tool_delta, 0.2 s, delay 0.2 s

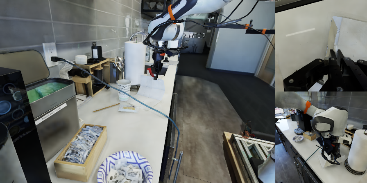R 127 269 844, 0 100 -3, -52 -2 -86, 9. Camera 403, 2 40 92, 100 -6 0

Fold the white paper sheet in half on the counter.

R500581531503499498491
